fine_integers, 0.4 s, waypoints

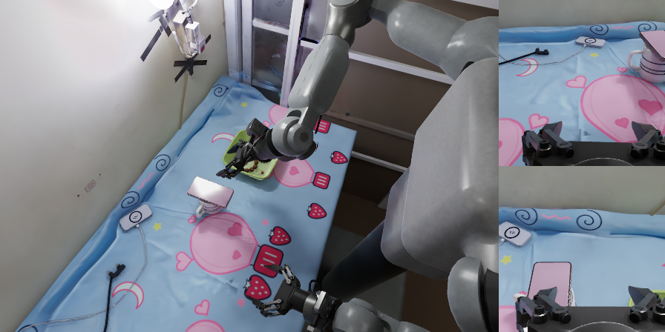R 527 -69 176, 65 3 -76, 2 -100 -2, 89. L 302 211 129, 82 -12 -57, -15 -99 0, 89. Camera 266 370 979, 19 -49 -85, -93 -37 1
52737,-6880,17596,-29195,-216,-10749,8940,30244,21063,12855,27148,-2046,14311,8940

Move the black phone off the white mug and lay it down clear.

47317,207,15160,-30043,-39,-9117,8940,30244,21063,12855,27148,-2046,14311,8940
